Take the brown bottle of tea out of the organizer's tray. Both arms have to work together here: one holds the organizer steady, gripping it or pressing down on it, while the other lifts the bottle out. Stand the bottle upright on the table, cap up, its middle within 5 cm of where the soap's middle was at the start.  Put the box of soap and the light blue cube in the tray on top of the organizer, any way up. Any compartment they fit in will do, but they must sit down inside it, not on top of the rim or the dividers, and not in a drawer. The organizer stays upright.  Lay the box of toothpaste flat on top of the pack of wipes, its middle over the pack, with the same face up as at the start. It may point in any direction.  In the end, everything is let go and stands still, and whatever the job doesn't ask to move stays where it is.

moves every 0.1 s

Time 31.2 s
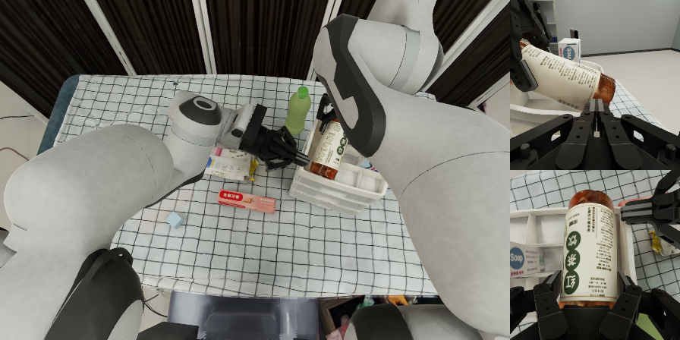C568 R549648334490597476407500538061e546562233 L530653320592524469468499405001e445566246

R499501500500500500460 L500510500
R499501500500500500460 L500510500
R499501500500500500460 L500510500
L500510500
L500510500
L500510500
L500510500
L500510500
L500510500
L500510500
R500486500 L500510500
R500470500 L500510500500500500499
R500466500 L500510500
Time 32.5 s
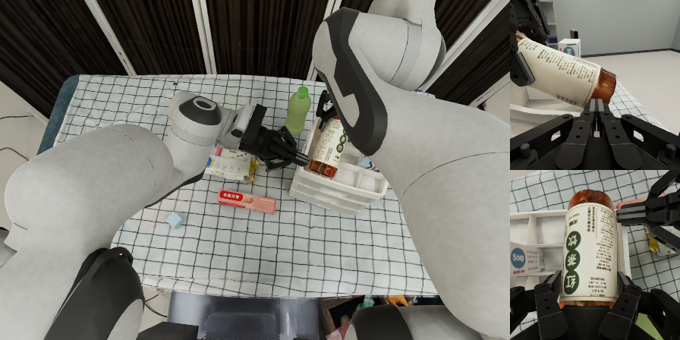C568 R548643335490597476407500538061e546562232 L530653320592523469468499405001e445566247

R506461497 L500510500
R511465496501499501490 L501510500
R513460496 L501510500
R509470497501498501490 L501510500
R513475495503495503490 L501510500
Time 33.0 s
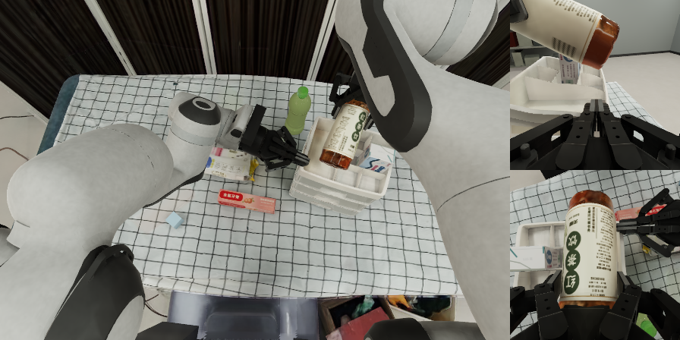C568 R551628333489597478407497536061e548559229 L530653320592522468468499405001e445567247

R520477495507493505490 L501510500
R525470492508494506490 L501510500
R527469489508492507490 L501510500
R526478491509490507490 L500510500
R522487494507493506490 L501510500
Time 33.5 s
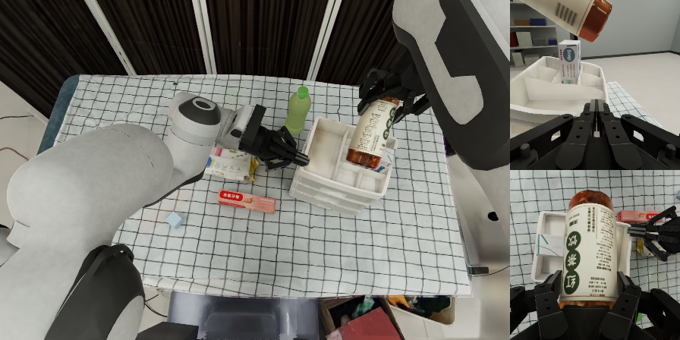C568 R563619331481598489404483521061e553554220 L530653320592522468468499405001e445566247

R524486492507494505490 L492498502
R522486492508492505490 L483486505
R525487492510493505490 L476476506
R532490488510492506490 L472488499501500506515
R534491488512490506490 L474510492502500511515
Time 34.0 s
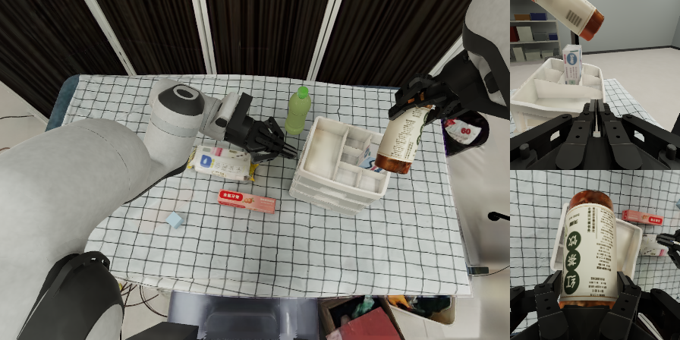C568 R576615327473596501404473504061e557550212 L520648321591529469468499405007e442562243

R525492492509493505490 L483517492502500510513
R526495492509494504490 L488512494503500511516
R526497492511491504490 L489513495504500515511
R526498493510493504490 L491511494503499513509
R527503490510493504490 L492511492502499512511
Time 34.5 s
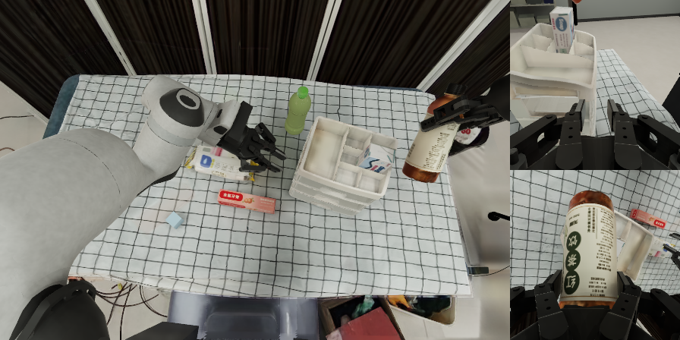C568 R590617322465593512407467486061e561548206 L514654319583549472470497405028e442558238

R524506493512491504490 L488517494503499514511
R521507494510494503490 L491514495503500512509
R523512491510494503490 L493511494503500512512
R517513496513492503490 L489516495504499514511
R514513497511494503490 L490513495504499512509
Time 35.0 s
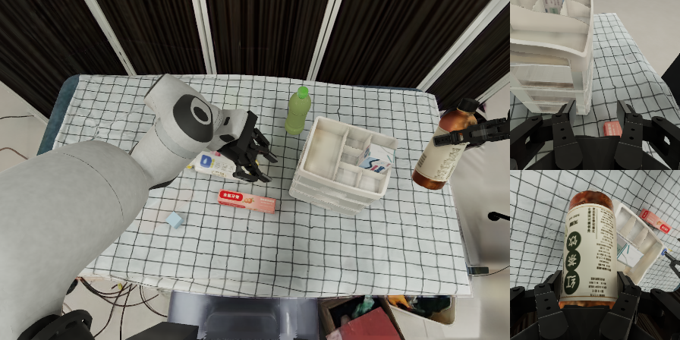C568 R599625320458588524411467468061e563548204 L509662317569568476471496404049e443556233

R516518494511494502490 L493511492503499512512
R513518499513492502490 L489515494503499515511
R511517500512494502490 L491513496503499512509
R513521497511494502490 L493511494503499511512
R510519500514493502490 L488515495504498514511
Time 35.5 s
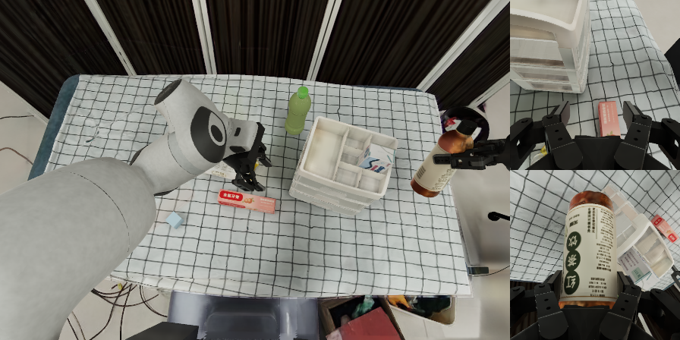C568 R605638318452581535417472452061e565548206 L505669314554582481475494403067e444554229

R508516500512495502490 L490513495504499513509
R511521498512495501490 L494512493504499512500
R510519501514493500490 L489514495504499514500
R509516501512495501490 L489512495504499512500
R511522499512496500490 L493511494504499512500
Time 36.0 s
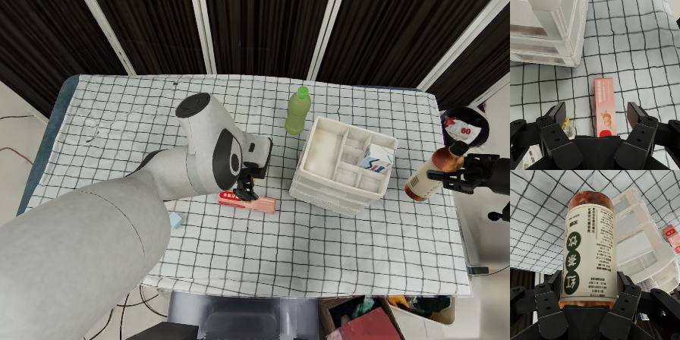C568 R609652316448572545422482440061e568551212 L501676312534593488477496403072e446553226

R509519502515494500490 L489513495504498514500
R509516501513496501490 L490512495504499513500
R510521499511496501490 L493511495504499511500
R508518503513495499490 L490511497504498512500
R508521502512496500490 L489513496504499512500
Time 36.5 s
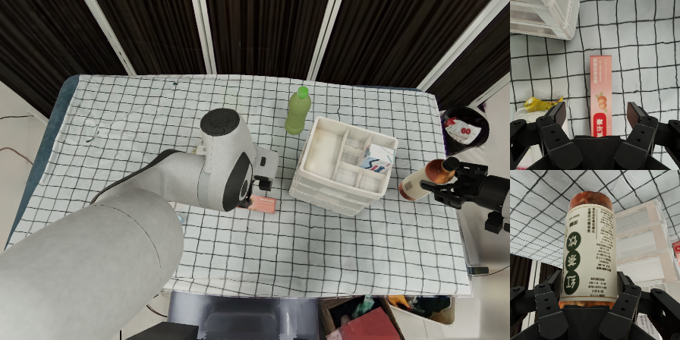C568 R612666315444563554428495431061e572556219 L496682309513599495481497402072e449553224

R509525500508498500490 L492514495504499510500
R507519502505499500490 L490514496503499508500
R505513505503499500490 L490513497503499507500
R504510505 L494510497502500505500
R505507503503499500490 L496507498502500504500
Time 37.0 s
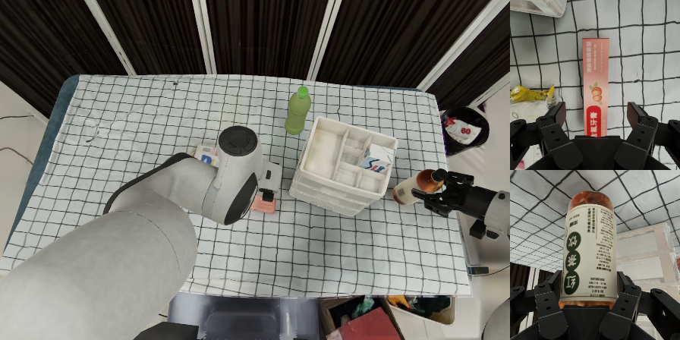C568 R614679315443561556429498430061e576562227 L492689307501600499482499402072e451554225

R504503502503500500490 L497504499
R503501503
R502500504
R503500504
R504500503
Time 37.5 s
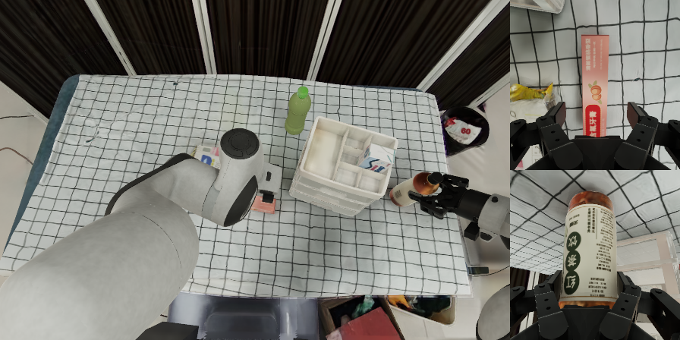C568 R614683315444560556429498430061e577564229 L492689307500600499482499402072e452554225

R504499503
R503499503
R502497503
R502497503
R502497503
R502497503
R502497503
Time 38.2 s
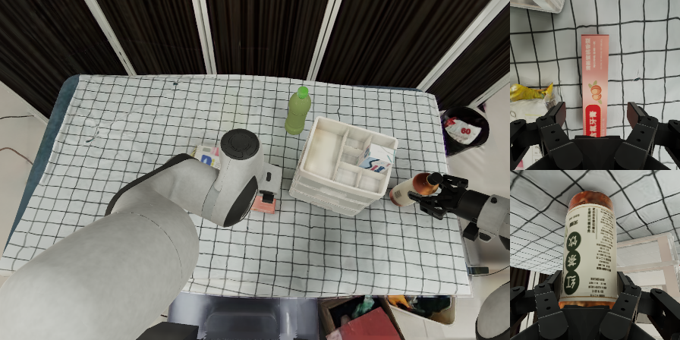C568 R614684315443560557429499430061e578565229 L492689307500600500482500402072e452554225

R502497502
R502497501
R501497500
R501498500
R500498500
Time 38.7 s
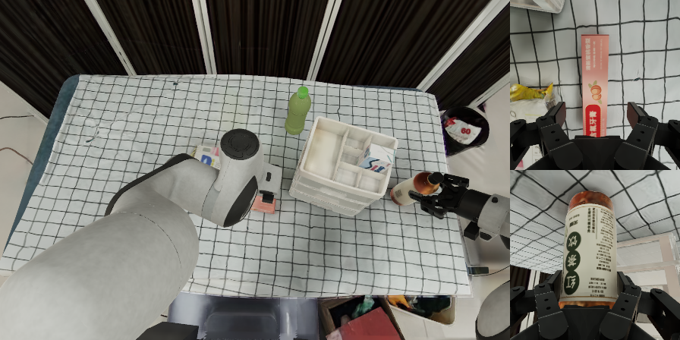C568 R615684315443560557429500430061e578565229 L492689307500600500482500402072e452554225

hold
hold
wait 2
R500499500500500500525 L501511500
R500500500500500500525 L502523501
R500500500500500500525 L503535501
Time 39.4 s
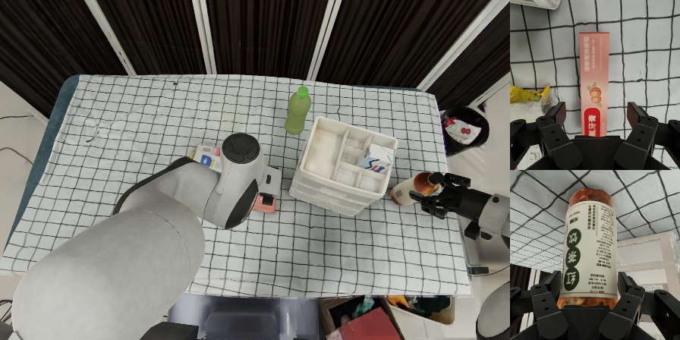C568 R615683316443559558429500430070e578564229 L492695307499600500482500402072e454556227

R500501499500500500519 L503538502
R500505498499500500511 L502522503
R503491495 L501514502
R507474493 L502511501
R507474494 L501512500
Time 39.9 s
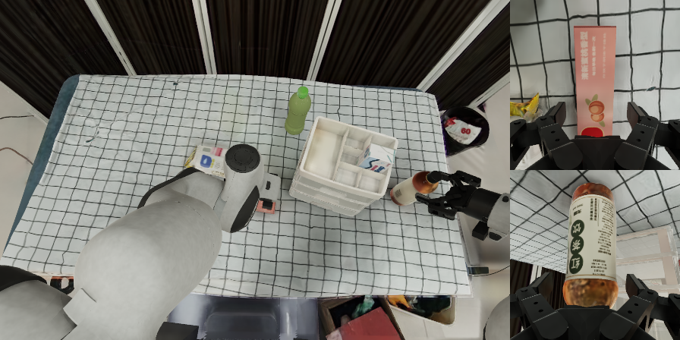C568 R617676314443559558429500430085e577562226 L492705307499600500482500402072e458560233

R505475492 L501508501500500500460
R503481493 L502500502500500500460
R505473493 L502499501500500500460
R504477493 L500501500499500500460
R501486495 L500501500499500500460
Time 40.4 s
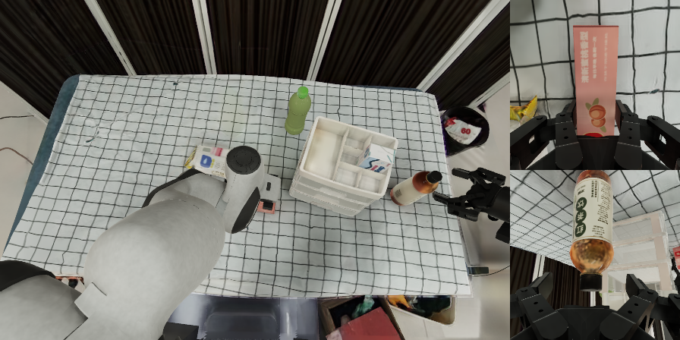C568 R619665311443559558429500430085e576557219 L492706307499600500482500402038e459561233

R500490498 L500500501500500500460
R501486499 L501501500500500500466
R501487498 L501501500500500500469
R500493497 L501501500500500500469
R499495498 L501501500500500500469
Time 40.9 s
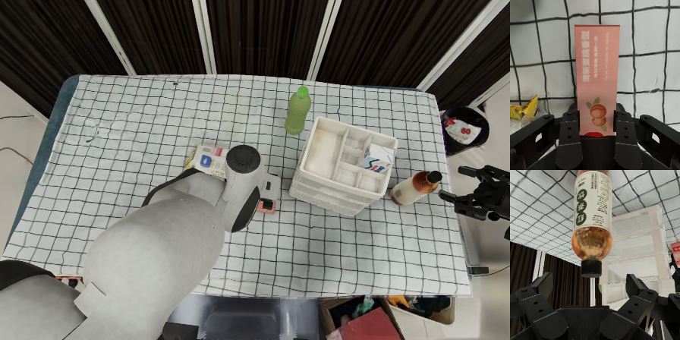C568 R620660311443559557429500430085e575555217 L492706307499600500482500402031e459561234

R499493498
R500492498
R500492498
R500496499
R499499499
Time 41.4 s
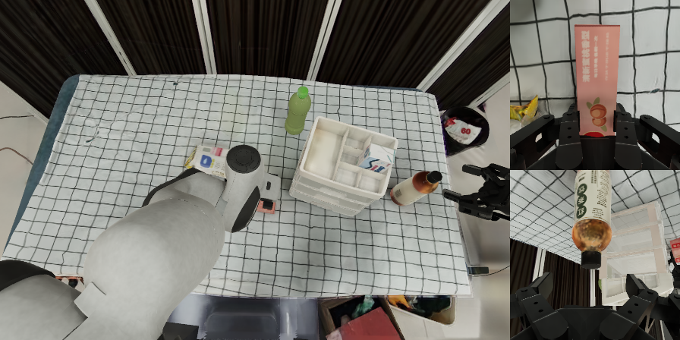C568 R620656311443559558429500430085e574554215 L492706307499600500482500402031e459561233

hold
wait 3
L500483500
L499465500
L489451512
L478450523500501500490
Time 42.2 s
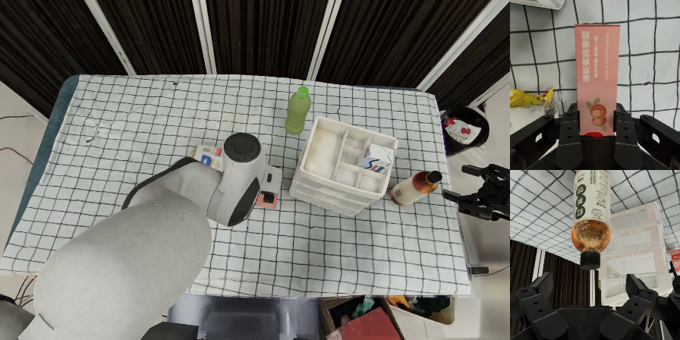C568 R620657310443559557429499430085e574554215 L491693311500600500482500402031e454557229

L473469530
L478480527
L482484524499501501490
L488488516
L485489518
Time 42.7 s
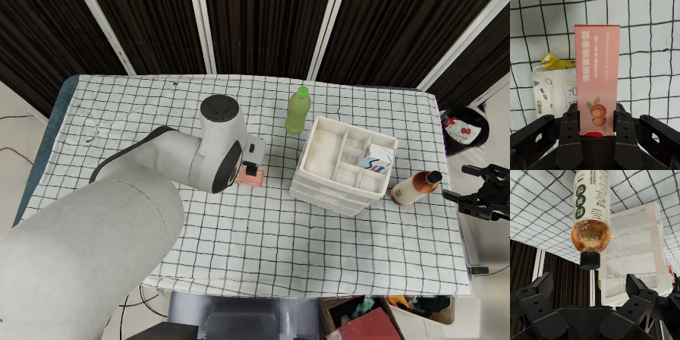C568 R620657310443559557429499430085e574554215 L482684323499600500481500402031e450556231

L482490521500501500490
L477488529
L483490519
L491502512
L494511509
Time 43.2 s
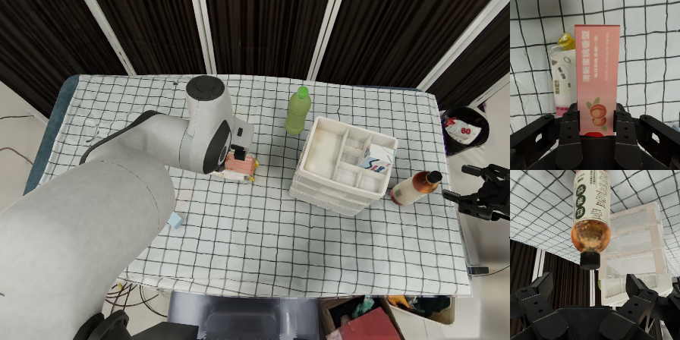C568 R620657310443559557429499430085e574554215 L475684332499600500480499402031e449558235

L489513515
L489508513
L494501507500501499490
L499503502
L499505500
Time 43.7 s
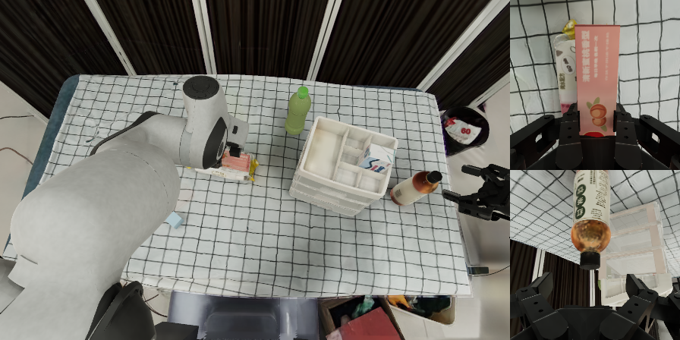C568 R620657310443559557429499430085e574554215 L472689337499600500479499402031e450562240

L498506500
L498504500
L498503501
L499504501
L499504500
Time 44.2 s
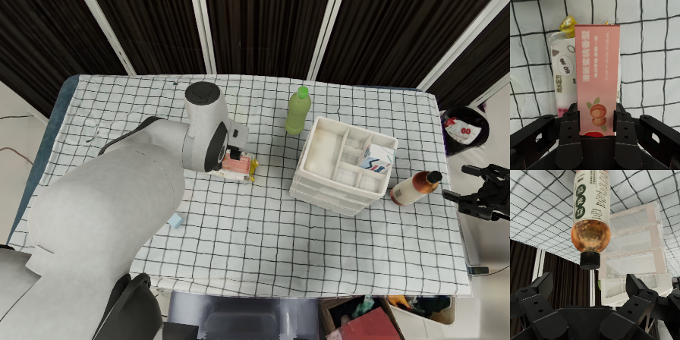C568 R620657310443559557429499430085e574554215 L472693337499600500479499402031e451564241

hold
L499498500
L499498500
L499498500
L499498500
L498498500
L498498500
hold
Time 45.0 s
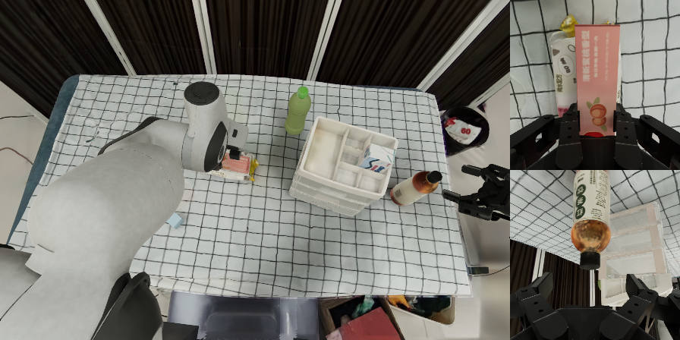C568 R620657310443559557429499430085e574554215 L472693337500600500479500402031e451564241

hold
hold
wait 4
L500500500500500500531
L500500500500500500531
L500500500500500500531
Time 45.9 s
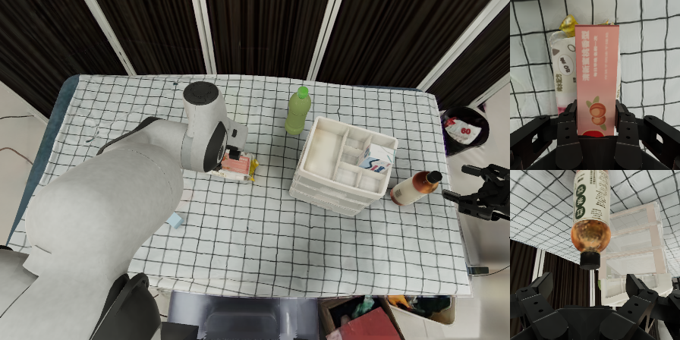C568 R620657310443559557429499430085e574554215 L472692337500600500479500402042e451563241

L500500500500500500525
L500484499500500500516
L500468499500500500508
L492455490500502501500
L484458480499504501500
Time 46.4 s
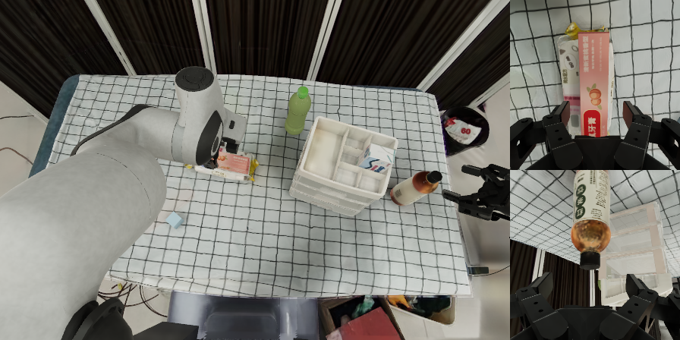C568 R620657310443559557429499430085e574554215 L470679335500600500477500403062e447558235

L478479471499506501505
L478493470500508500505
L478501471501509500500
L479503472501509500500
L478504472500509500500
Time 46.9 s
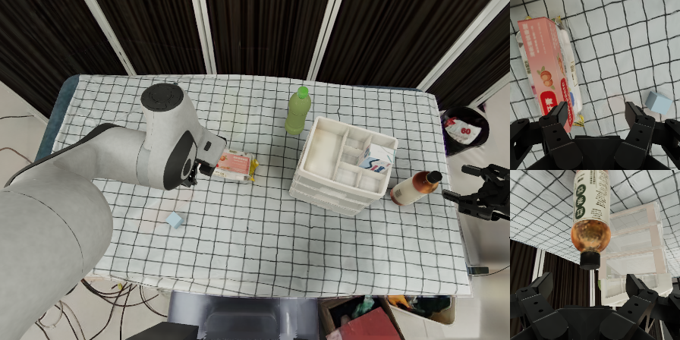C568 R620657310443559557429499430085e574554215 L459675320500600499463499407067e438550222

L479507473500509500500
L479510474501509500505
L479512473501509500505
L480513474501509500500
L480516475500509500500
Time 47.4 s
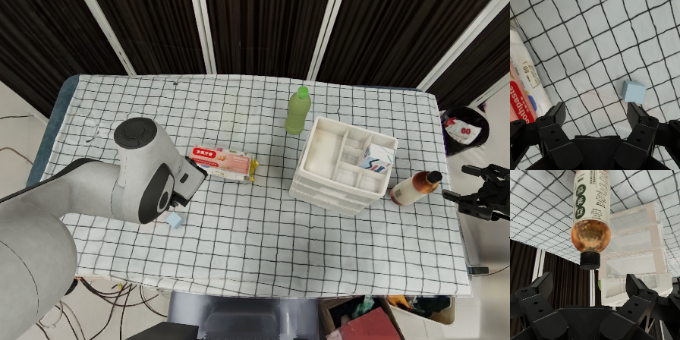C568 R620657310443559557429499430085e574554215 L448681306500600499448499415072e433547215

L482516477501508500500
L484516480501507500500
L489510486501506500500
L491508489500504500500
L492506492
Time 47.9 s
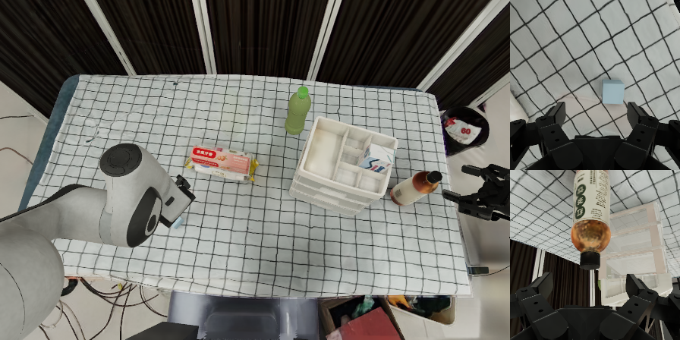C568 R620657310443559557429499430085e574554215 L442687297500600500440500420072e430546213

L491508491500502500500
L493506492
L495504494501502500500
L496503495
L496504495500501500500
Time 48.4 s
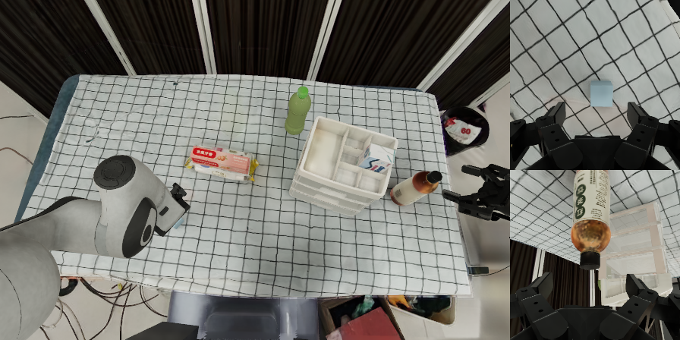C568 R620657310443559557429499430085e574554215 L439690294500600500437500422072e430546213

L495504496500502501500
L496503497
L497503498
L498501499
hold
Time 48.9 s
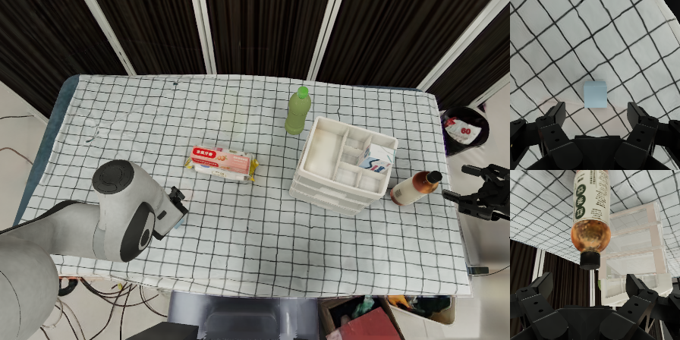C568 R620657310443559557429499430085e574554215 L437691292499600500436500423072e430546213

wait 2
L500511501
L501522500
L501520500
L503517501500499499500
L502512502
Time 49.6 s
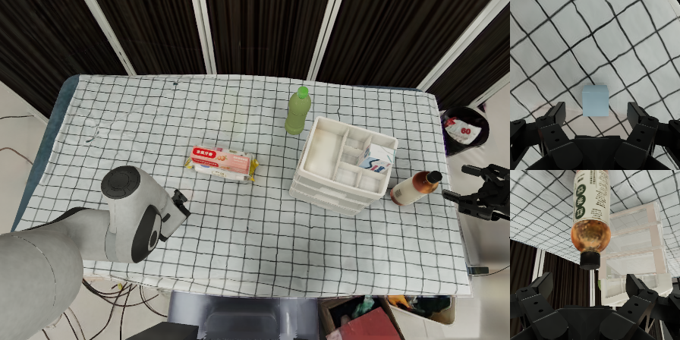C568 R620657310443559557429499430085e574554215 L437699292500600500437500423072e433548220

L500517501
L500516501
L502509502
L501507501
L500508501
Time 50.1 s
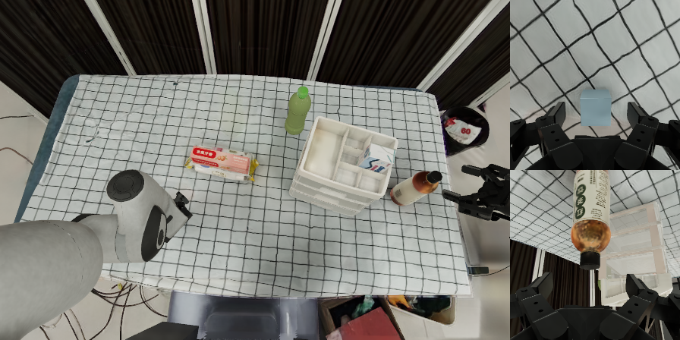C568 R620657310443559557429499430085e574554215 L437704292500600500437500423072e436551225

L500509501
L501508501
L501508501
L501506501500500500460
L500503501500500500460
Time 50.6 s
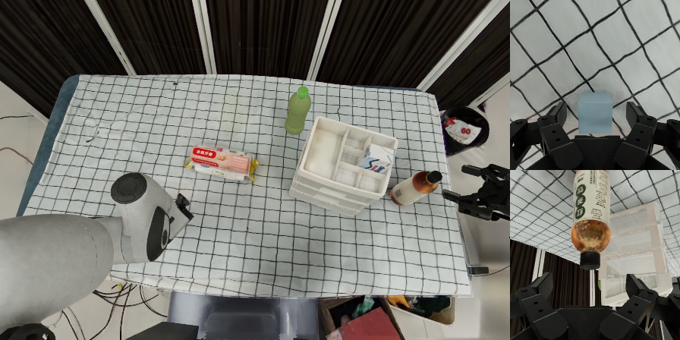C568 R620657310443559557429499430085e574554215 L437708292500600500437500423065e437552229

L501500501500500500460
L501500500500500500460
L501500500500500500460
L501500500500500500460
L500500500500500500466
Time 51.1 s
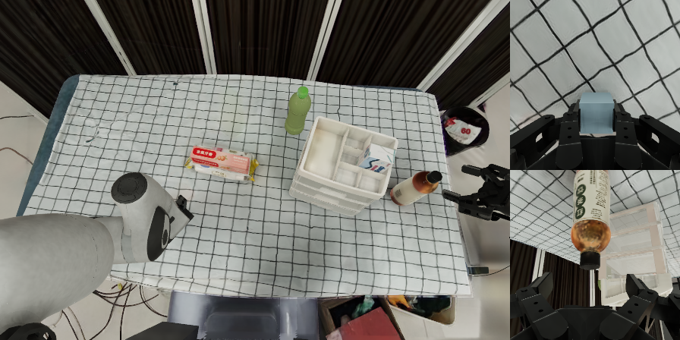C568 R620657310443559557429499430085e574554215 L438708292500600500437500423030e437552228

L500500500500500500470
L500500500500500500470
L500483500500500500470
L500465500
L509449502
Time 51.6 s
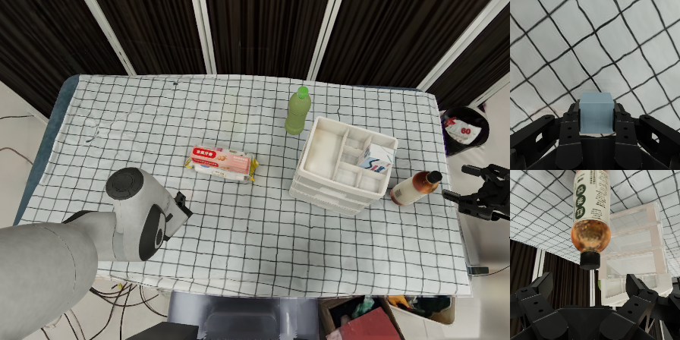C568 R620657310443559557429499430085e574554215 L438699293500600501437500423030e434549221

L517448504
L527454508
L531457510
L533458511499501500490
L533458511
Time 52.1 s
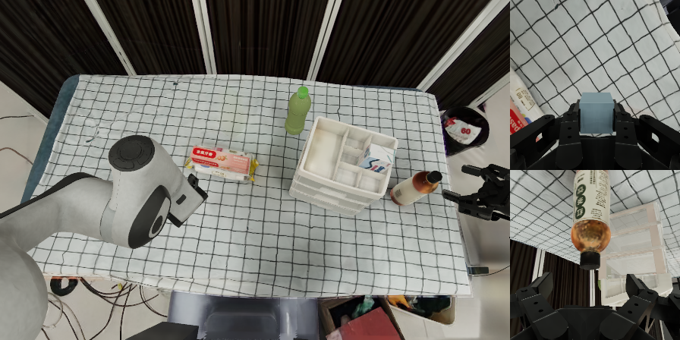C568 R620657310443559557429499430085e574554215 L453675298500600500436501423030e428544205

L534459511
L535459511500501501490
L535459511
L535459511
L534459512499501500490
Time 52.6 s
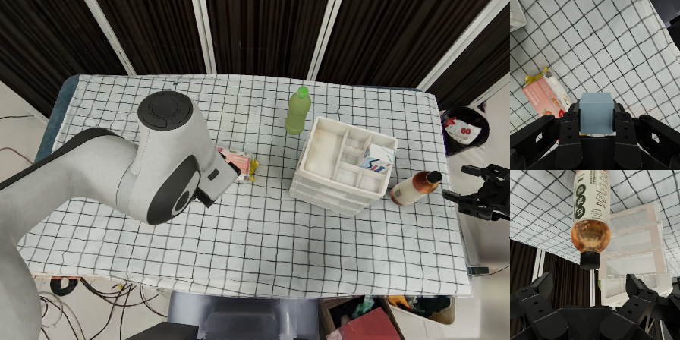C568 R620657310443559557429499430085e574554215 L472653304500600501435501424030e429544202

L535459512
L538463513
L540466514
L537476514499501501490
L532483512
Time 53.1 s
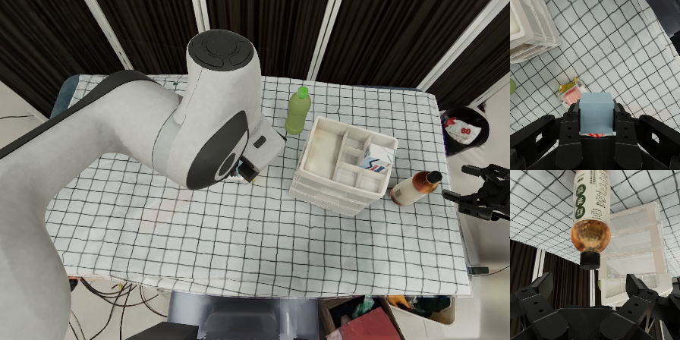C568 R620657310443559557429499430085e574554215 L491636310500600501434500425030e434545207

L530487511
L519492507
L521494508
L525496510
L536494513499501500490
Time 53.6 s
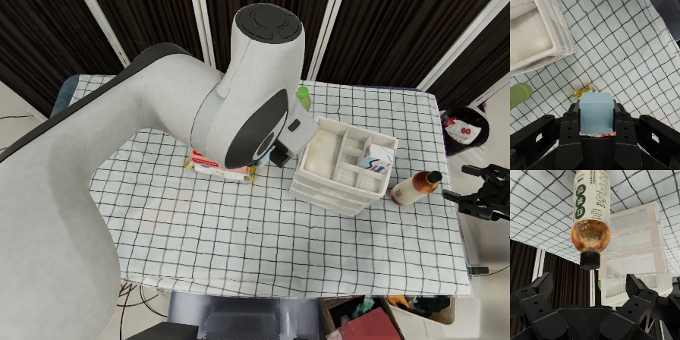C568 R620657310443559557429499430085e574554215 L504632315500600501433500426030e441547213

L524496507
L520499508
L524499510
L537500513
L526501508
